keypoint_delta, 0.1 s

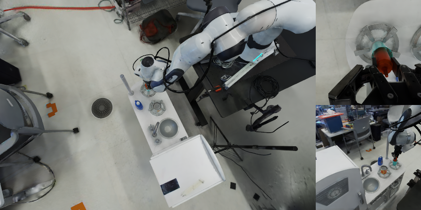R -74 1141 440, -5 100 -1, 37 1 -93, 33. Camera 1256, 0 97 24, 100 0 0

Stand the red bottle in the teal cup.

R499510500509500467484499528
